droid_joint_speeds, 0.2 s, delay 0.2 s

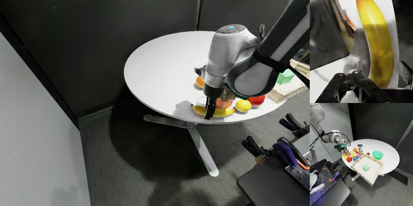R joints 12 29 8 -137 -14 165 -16, 452 181 22, 0 0 -100, -74 67 0, 66. Camera 151 536 529, 65 -25 -71, -43 -90 -8

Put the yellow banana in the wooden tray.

[0.00, 0.00, 0.00, 0.00, 0.00, 0.00, 0.00, 0.30]
